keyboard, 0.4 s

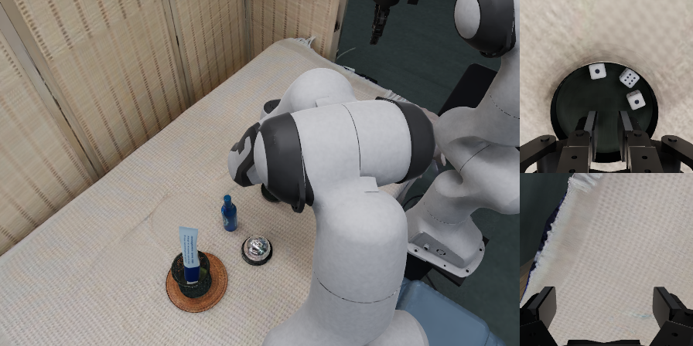R 346 720 999, -1 100 0, -23 0 -97, 72. L 43 956 605, -1 100 -1, 17 -1 -99, 17. Camera 986, 0 83 56, 100 -1 0

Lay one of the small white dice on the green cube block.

L> d3 r1 w1 e27
